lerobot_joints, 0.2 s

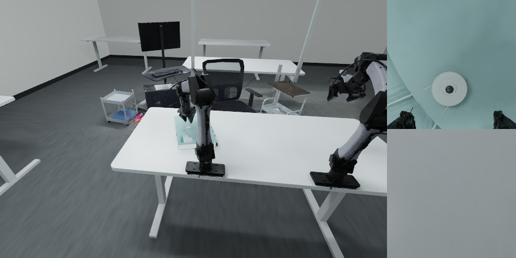R joints -12 77 98 -84 -7 -13, 277 -348 316, 48 2 -88, 3 -100 0, 94. L joints 27 100 75 -55 10 47, 327 442 98, 22 -8 -97, -37 -93 0, 41. Camera -690 295 715, 83 9 -55, 11 -99 0
{"right_j1.pos": -12.4, "right_j2.pos": 76.8, "right_j3.pos": 98.4, "right_j4.pos": -83.7, "right_j5.pos": -6.8, "right_j6.pos": -12.7, "right_grip.pos": 100, "left_j1.pos": 26.6, "left_j2.pos": 100.4, "left_j3.pos": 74.7, "left_j4.pos": -55.0, "left_j5.pos": 9.8, "left_j6.pos": 47.0, "left_grip.pos": 43}

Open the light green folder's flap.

{"right_j1.pos": -12.4, "right_j2.pos": 76.8, "right_j3.pos": 98.4, "right_j4.pos": -83.7, "right_j5.pos": -6.8, "right_j6.pos": -12.7, "right_grip.pos": 100, "left_j1.pos": 26.8, "left_j2.pos": 100.9, "left_j3.pos": 74.8, "left_j4.pos": -55.5, "left_j5.pos": 10.2, "left_j6.pos": 47.3, "left_grip.pos": 42}
